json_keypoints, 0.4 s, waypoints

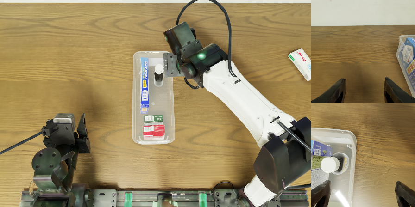R 399 -48 180, 47 5 -88, 8 -100 -1, 71. L 217 250 212, 95 0 -33, 0 -100 0, 40. Camera 30 35 893, 32 -1 -95, 0 -100 1
{"right": {"points": [341.8, -54.1, 285.1, 395.1, -3.0, 180.1, 402.2, -93.8, 179.1]}, "left": {"points": [103.3, 249.4, 251.1, 216.7, 219.3, 211.9, 216.8, 279.7, 212.2]}}

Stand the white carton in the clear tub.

{"right": {"points": [343.0, -113.6, 291.7, 395.5, -49.2, 189.7, 408.0, -156.4, 185.6]}, "left": {"points": [104.1, 249.4, 251.5, 217.4, 219.7, 212.0, 217.4, 279.3, 212.1]}}
